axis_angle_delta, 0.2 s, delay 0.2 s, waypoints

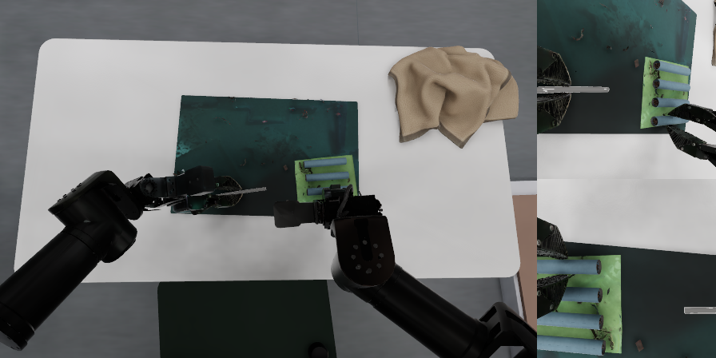R 374 -227 22, 14 -9 -99, 99 -2 14, 19. L 426 -15 17, 4 -70 -71, -100 -5 0, 8. Camera 308 -34 850, 17 -7 -98, -10 -99 5

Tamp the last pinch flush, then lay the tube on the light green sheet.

right position: 0.0 0.0 0.0; rotation: 0.78 -0.59 0.20 0.7; gripper: 3.0
left position: 0.0 0.1 0.0; rotation: -0.97 -0.04 0.24 0.3; gripper: 2.2
